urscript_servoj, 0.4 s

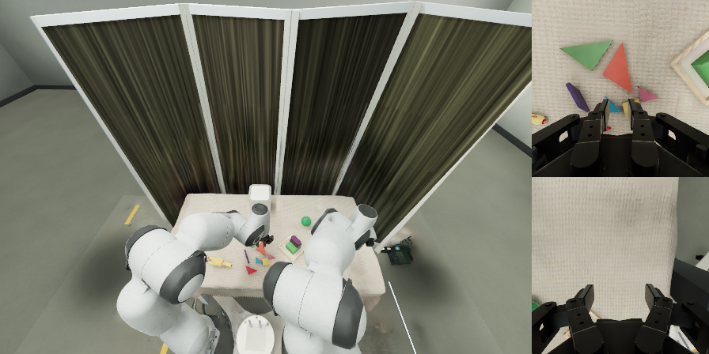R joints -63 -28 37 -158 23 132 1, 325 -423 193, 0 1 -100, -100 3 0, 61. L joints -30 2 -5 -145 0 146 -81, 374 -18 122, -1 1 -100, 1 -100 -1, 24. Camera -110 -56 1147, 69 2 -72, 2 -100 0
servoj([-1.1056, -0.4895, 0.6504, -2.7513, 0.3988, 2.3040, 0.0219]) # right
rq_move(72) # right
servoj([-0.5299, 0.0390, -0.0958, -2.5249, 0.0072, 2.5542, -1.4189]) # left
rq_move(184) # left

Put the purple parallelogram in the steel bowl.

servoj([-1.1068, -0.4894, 0.6515, -2.7507, 0.3988, 2.3034, 0.0219]) # right
servoj([-0.4683, 0.0747, -0.0254, -2.7276, 0.0024, 2.7982, -1.6395]) # left
rq_move(194) # left
